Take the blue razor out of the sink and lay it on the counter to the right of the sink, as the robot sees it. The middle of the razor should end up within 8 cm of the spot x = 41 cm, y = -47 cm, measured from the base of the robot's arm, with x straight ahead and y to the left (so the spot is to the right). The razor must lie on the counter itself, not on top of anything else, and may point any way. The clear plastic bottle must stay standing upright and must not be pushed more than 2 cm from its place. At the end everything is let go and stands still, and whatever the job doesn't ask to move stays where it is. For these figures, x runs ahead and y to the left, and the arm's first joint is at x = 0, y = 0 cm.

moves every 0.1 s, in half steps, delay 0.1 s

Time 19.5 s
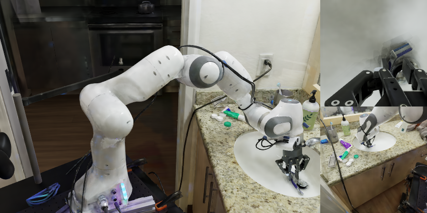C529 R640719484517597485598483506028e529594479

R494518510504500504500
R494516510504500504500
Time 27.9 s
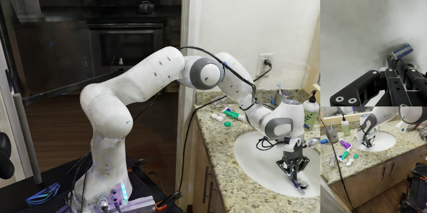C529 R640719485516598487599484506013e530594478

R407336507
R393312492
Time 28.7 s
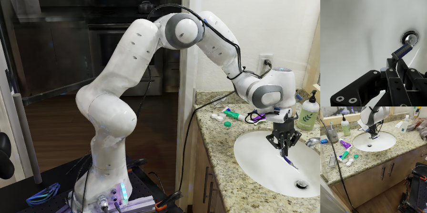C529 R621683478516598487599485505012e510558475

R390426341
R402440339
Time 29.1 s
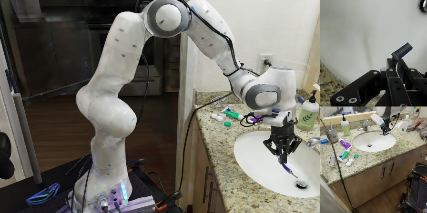C529 R610674454514598486599486505012e501547464

R436476339
R444482345
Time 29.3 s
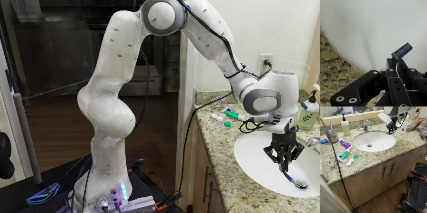C529 R606672441514598486599486505012e499544460

R454490366
R463494387
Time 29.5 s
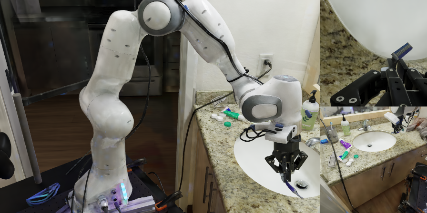C529 R604672429514598486599487505012e499543456

R472496418
R476498440
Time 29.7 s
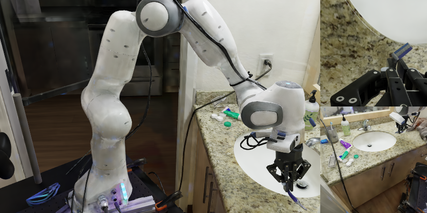C529 R602673420514598486599487506012e499543453

R482496469
R487496487
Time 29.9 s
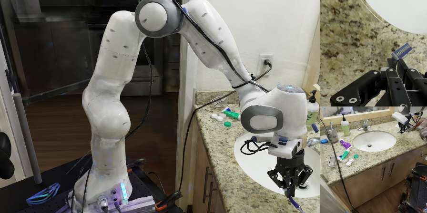C529 R601673415514598486599487506012e499543451

R488496499
R489496501
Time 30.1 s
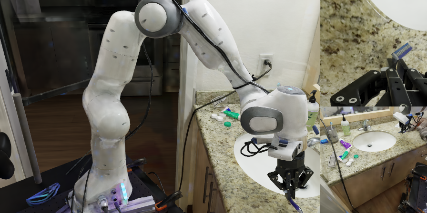C529 R601673414514598487599487506012e500543451

R488494499
R487494497
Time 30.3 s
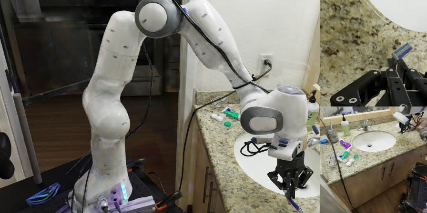C529 R601673414514598487599486506012e500543451

R487494497
R488492499
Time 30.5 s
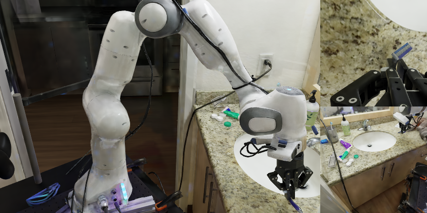C529 R601674414515598487599486506012e500543451

R491490500
R494490501
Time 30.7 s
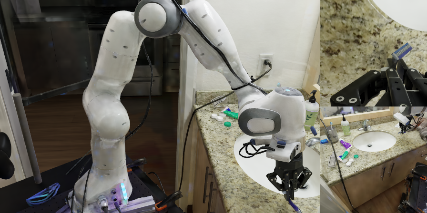C529 R600674414515598487599485506012e499543451

R496490502
R498496501
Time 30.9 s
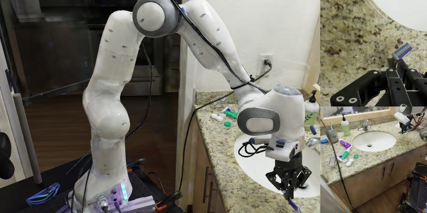C529 R600673414516598487599485506012e498542450

hold
hold
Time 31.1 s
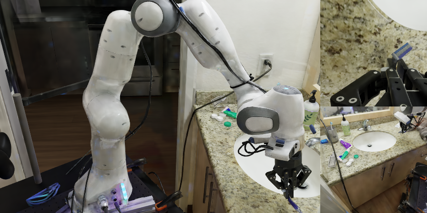C529 R599672414516598488599484506012e498542450

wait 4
R502516499
R501526497
R501534497
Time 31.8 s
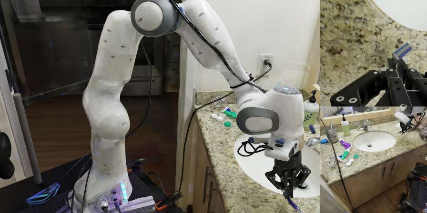C529 R599673414516598488599485506012e498542450

R504534498
R506532499
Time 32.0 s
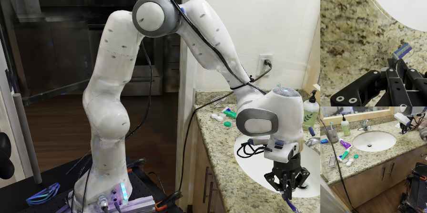C529 R598674414515598488599486506012e499543450

R507530501
R508528498
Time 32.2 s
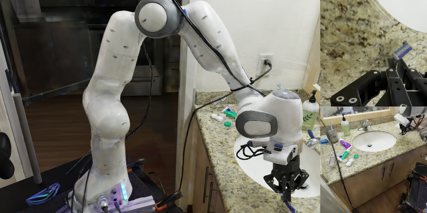C529 R598676414515598488599486506012e500543451

R508524498
R507522496
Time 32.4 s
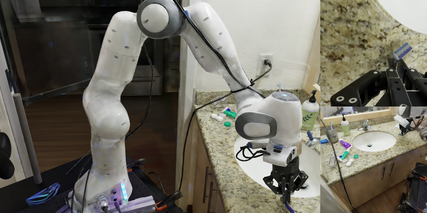C529 R598678414515598487599486506012e501544451

R508520498
R508516498
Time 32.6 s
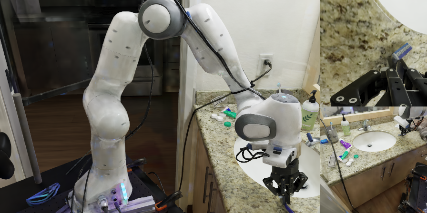C529 R598679414515598487599486506012e502545451

R508512498
R508510498
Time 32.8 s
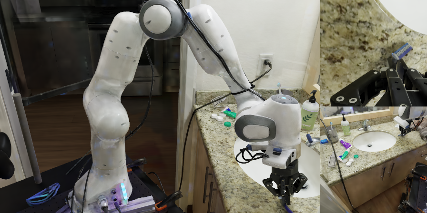C529 R598680414515598487599486506012e502545451

R508508498
R508506498
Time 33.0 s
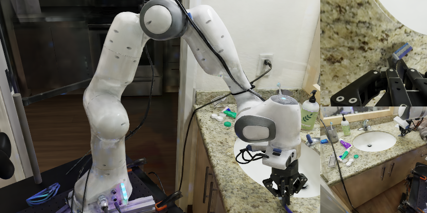C529 R598680414515598487599486506012e502545451

R506504499
R504502500
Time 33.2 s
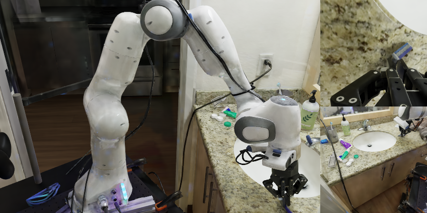C529 R598681414516598487599485506012e503545451

R504500500
R504500500
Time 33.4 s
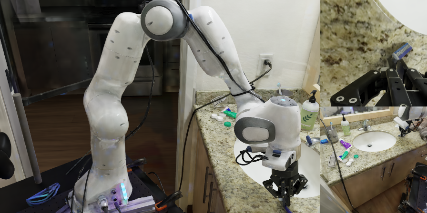C529 R599681414516598487599485506012e503545451

R504500500
hold
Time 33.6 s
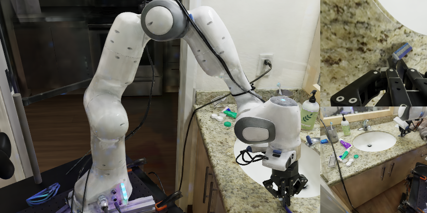C529 R599681414516598487599485506012e503545451

hold
hold
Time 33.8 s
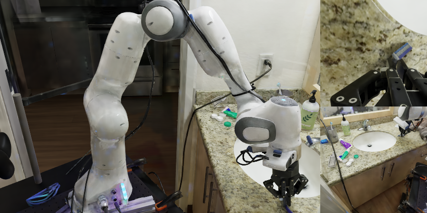C529 R599681414516598487599485506012e503546451

hold
R497500499500500500530
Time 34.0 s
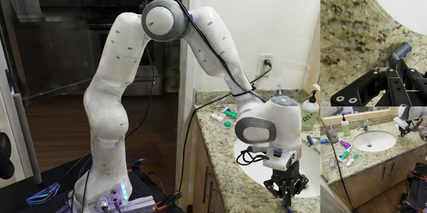C529 R599681414516598487599485506012e503546451

R497500499500500500531
R497500499500500500529
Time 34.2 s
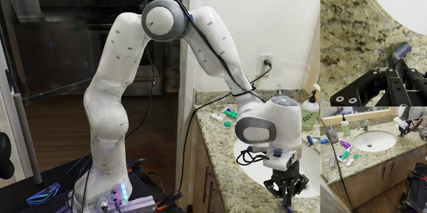C529 R599681414516598487599485506017e503546451

R498500501500500500521
R498500501500500500512
